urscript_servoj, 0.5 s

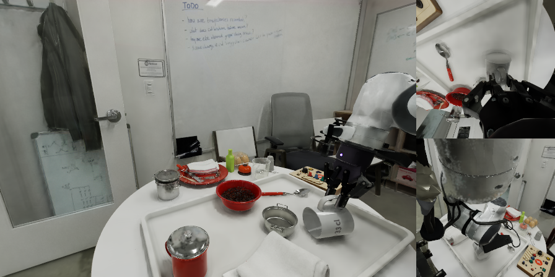R joints -63 47 35 -135 -49 167 -58, 460 -83 108, 10 26 -96, -94 35 0, 29. Camera 225 436 415, 85 -46 -25, -48 -88 -3
servoj([-1.1081, 0.8239, 0.6046, -2.3534, -0.8579, 2.9183, -1.0105])
rq_move(167)

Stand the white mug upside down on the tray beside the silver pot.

servoj([-1.1030, 0.8135, 0.5992, -2.3568, -0.8589, 2.9102, -1.0075])
rq_move(166)
